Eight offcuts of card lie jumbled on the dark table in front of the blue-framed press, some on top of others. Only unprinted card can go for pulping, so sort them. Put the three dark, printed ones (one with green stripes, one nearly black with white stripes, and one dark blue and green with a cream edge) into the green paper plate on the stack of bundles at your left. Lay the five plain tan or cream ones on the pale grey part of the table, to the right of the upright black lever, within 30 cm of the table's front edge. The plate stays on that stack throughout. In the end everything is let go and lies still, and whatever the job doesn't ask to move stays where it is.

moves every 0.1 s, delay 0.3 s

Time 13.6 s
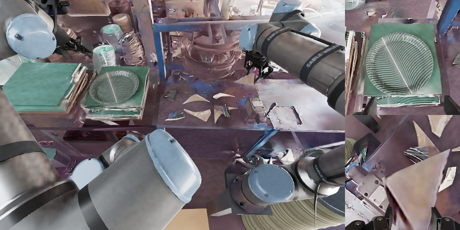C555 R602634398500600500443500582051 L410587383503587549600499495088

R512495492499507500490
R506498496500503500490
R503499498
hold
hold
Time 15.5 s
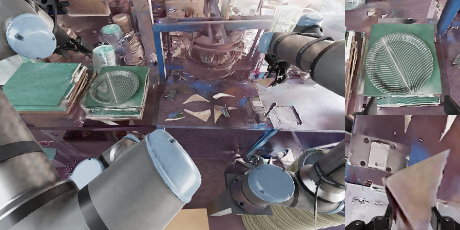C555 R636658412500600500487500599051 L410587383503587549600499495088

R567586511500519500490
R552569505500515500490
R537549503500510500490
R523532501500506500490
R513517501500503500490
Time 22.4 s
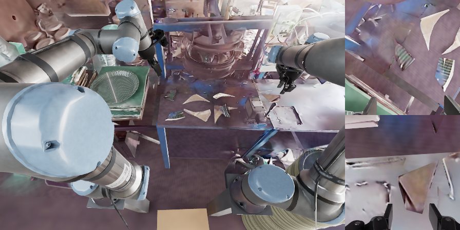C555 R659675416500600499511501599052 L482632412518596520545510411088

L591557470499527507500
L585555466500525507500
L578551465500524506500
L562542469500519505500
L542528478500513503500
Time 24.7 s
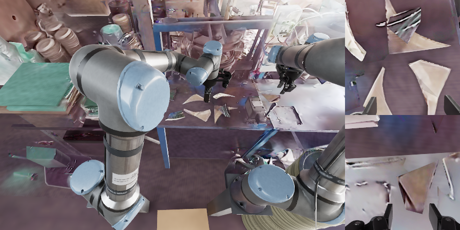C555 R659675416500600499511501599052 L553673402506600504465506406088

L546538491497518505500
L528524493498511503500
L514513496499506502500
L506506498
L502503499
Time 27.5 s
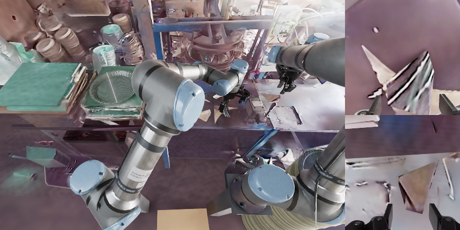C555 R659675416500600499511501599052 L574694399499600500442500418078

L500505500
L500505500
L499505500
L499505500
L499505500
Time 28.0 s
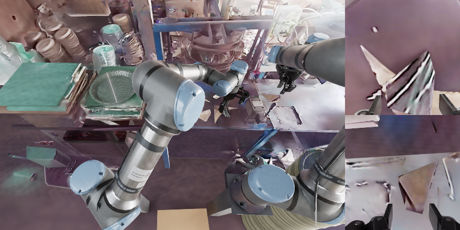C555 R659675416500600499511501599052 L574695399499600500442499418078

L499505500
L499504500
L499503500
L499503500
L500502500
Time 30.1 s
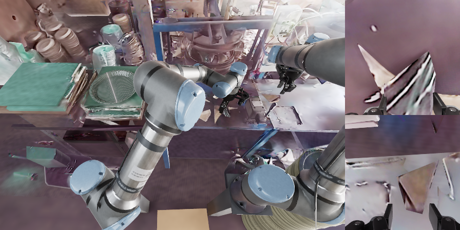C555 R659675416500600499511501599052 L574697399499600499443499418061

L467438504500506499490
L460435504500508499490
L455434504500510500490
L451434505500511500490
L448435505500511500490
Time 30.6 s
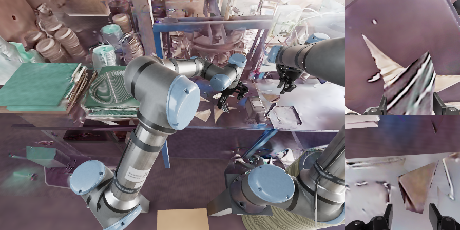C555 R659675416500600499511501599052 L567683400499600500441499419061

L445437505500511500490
L443438506500511500490
L442439506500511500490
L442440506501511500490
L441441505501511500490
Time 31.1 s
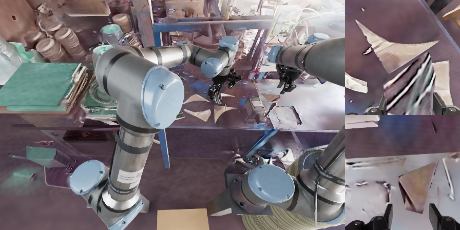C555 R659675416500600499511501599052 L552664402499600499433499426061

L440441505501511500490
L454455504500509500490
L469469502500506500490
L482482501500504499490
L491490500
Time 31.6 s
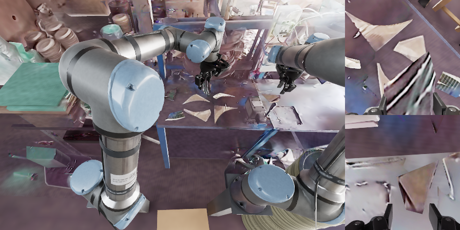C555 R659675416500600499511501599052 L535647404499600500425499434061

L496495500
L498497499
L499498499
hold
hold
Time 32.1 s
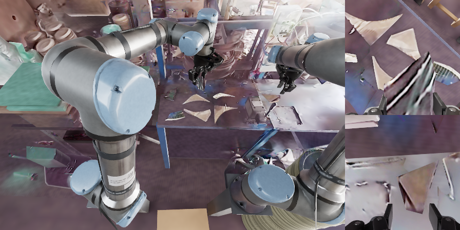C555 R659675416500600499511501599052 L530642405500600500423500437061

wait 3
L496502503
L482504511500501501490
L461508521500503501490
L434512533500505501490
L407516542500507500490
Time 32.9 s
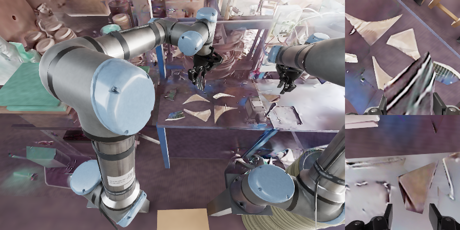C555 R659675416500600499511501599052 L530642405500600500422500437061

L383521546500508500490
L403517536500507500490
L389520532500508500490
L376522527500509500490
L399518520500507500490
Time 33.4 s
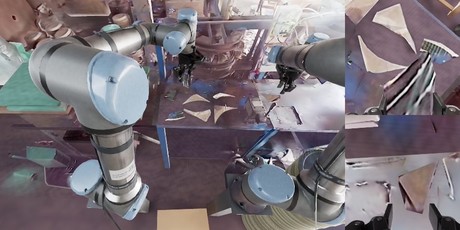C555 R659675416500600499511501599052 L505647416500600500419500442061

L384521515500508500490
L375523507500509500490
L399518503500507500490
L391520497500508500490
L390521490500508500490
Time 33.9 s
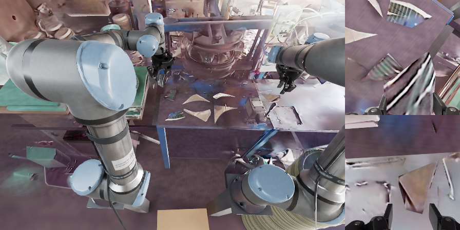C555 R659675416500600499511501599052 L472653424500600500414500449061

L388522484500509500490
L394521480500508500490
L409518479500507500490
L432514482500505500490
L456509487500504500490
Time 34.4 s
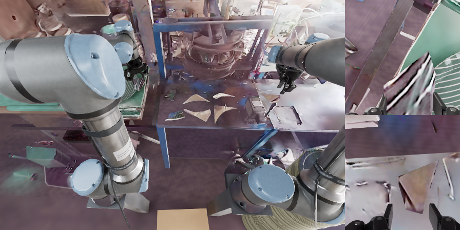C555 R659675416500600499511501599052 L439659422500600500410500456061

L475505492
L487503496
L494501498
L497501499
hold
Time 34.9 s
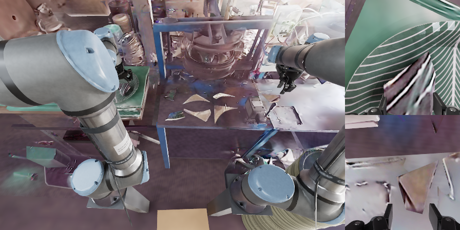C555 R659675416500600499511501599052 L422662418500600500408500460061

hold
hold
hold
hold
L501503500
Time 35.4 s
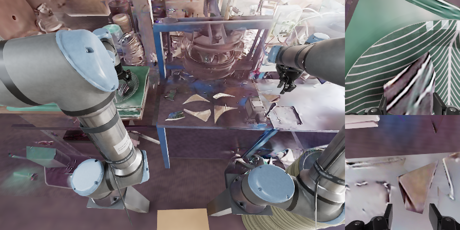C555 R659675416500600499511501599052 L421663418500600500408500461061

L501507500
L501509500
L501510500
L501508500499500500517
L501506500499500500517
L501504500499500500517
L500502500500500500517
L500495500500500500513
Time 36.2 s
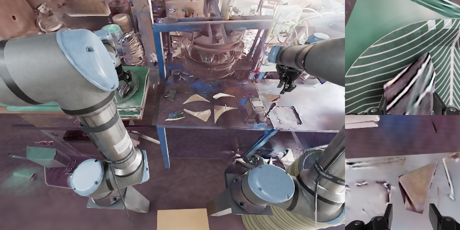C555 R659675416500600499511501599052 L422664418500600500408500461061

L501488500
L505473498
L510458497
L519445494500508500500
L528436491500516500500
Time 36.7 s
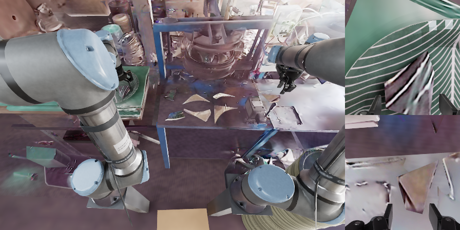C555 R659675416500600499511501599052 L422664418500600500408500461077

L537432488500524500500
L543431485500529500500
L549432483501532500500
L552434482501533500500
L541450486501525500500
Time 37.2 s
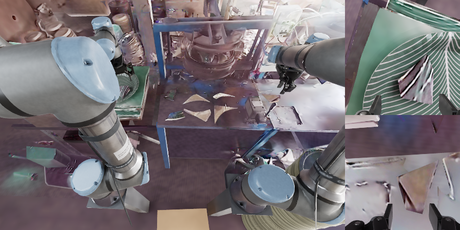C555 R659675416500600499511501599052 L429647415500600500404500474077

L528466490500517500500
L516480494500510500500
L508489497500505500500
L504494499
L502496499
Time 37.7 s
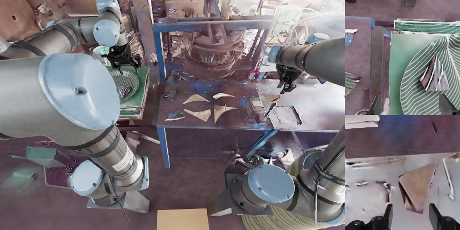C555 R659675416500600499511501599052 L441632411500600500400500500077

L501497500
hold
hold
hold
hold
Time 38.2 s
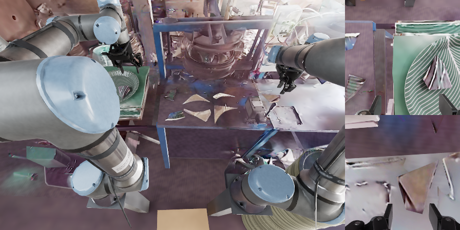C555 R659675416500600499511501599052 L443630411500600500400500502077

hold
L503505501500502500500
L514517503500509500500
L531535505500520500500
L552557504500532500500
L572577501500544500500
L589593494499554500500
L573576492499544500500
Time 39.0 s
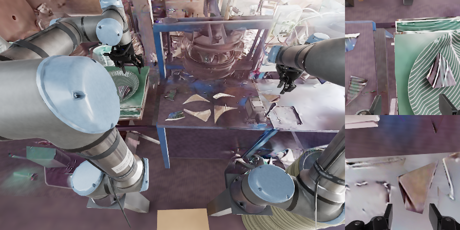C555 R659675416500600499511501599052 L447634412500600501401500512077

L581583482499549500500
L585588471499552500500
L568571474500542500500
L572577465500546500500
L571577457500546500500
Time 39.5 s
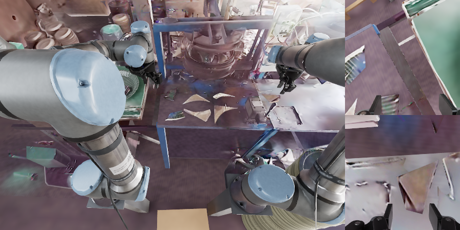C555 R659675416500600499511501599052 L471658410500600501419500558077

L569577451499547500500
L562570451499543500500
L547555458499534500500
L531537470499523500500
L517522481500514500500
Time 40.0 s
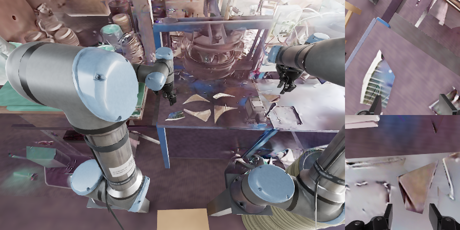C555 R659675416500600499511501599052 L492681398500600501455499590077

L509512489500507500500
L504507494500504500500
L502505496
L500504497
L500503498
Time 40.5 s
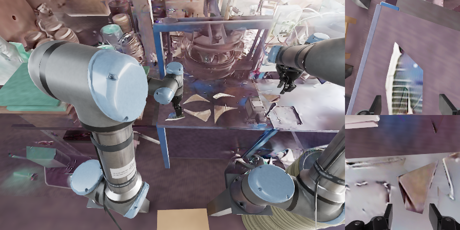C555 R659675416500600499511501599052 L500689391501600501473499596077

L500502499
hold
hold
hold
hold
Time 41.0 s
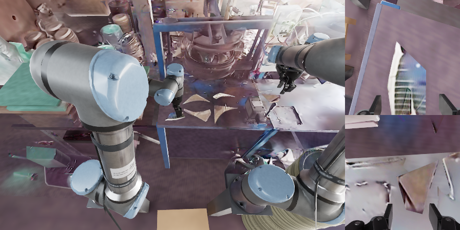C555 R659675416500600499511501599052 L500690391501600501475500597077

hold
L500502499500499500491
L500505499500499500491
L500505499500499500491
L500508498
L500509498
L500510498
L500510498
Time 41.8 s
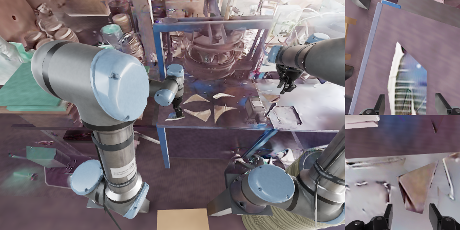C555 R659675416500600499511501599052 L500691391500600500474500597068

L500508498
L500507499
L500507499
L500507499
L500507499
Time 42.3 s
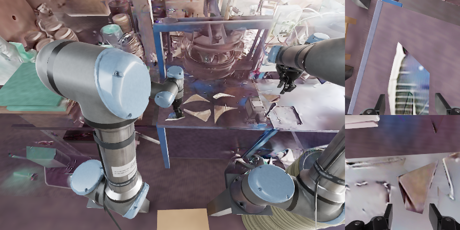C555 R659675416500600499511501599052 L500694390500600500474500597068

L500506499
L500506499
L500505500
L500504500
L500504500
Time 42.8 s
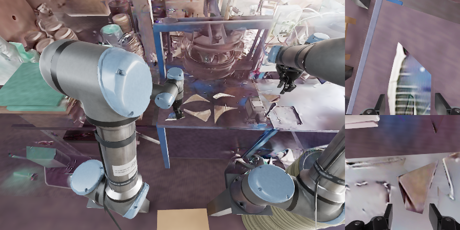C555 R659675416500600499511501599052 L500696390500600500474500597068

L500504500
L500504499
L500505499
L500505499
L500505499
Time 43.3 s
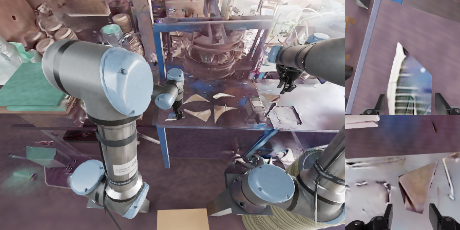C555 R659675416500600499511501599052 L500697390500600500474500597068

L500504499
L500503499
L500503500
L500503500
L500503500
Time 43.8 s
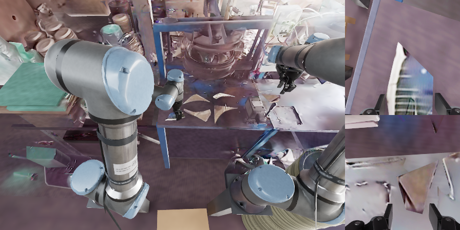C555 R659675416500600499511501599052 L500698390500600500474500597068

L500502500
L500502500
hold
hold
hold
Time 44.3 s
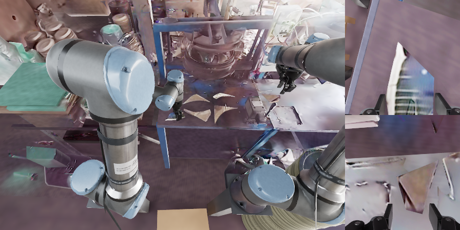C555 R659675416500600499511501599052 L500699390500600500474500597068

hold
L500498499
L500496499
L500497499
L500497499
L500497500
L500498501
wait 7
L500500500500500500493
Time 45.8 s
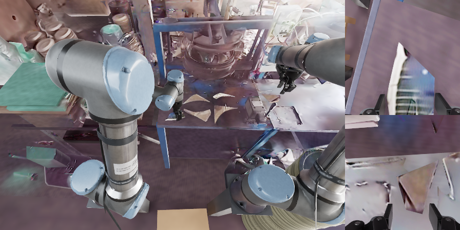C555 R659675416500600499511501599052 L500699390500600500474500597068

L500500500500500500493
L500500500500500500493
hold
hold
hold
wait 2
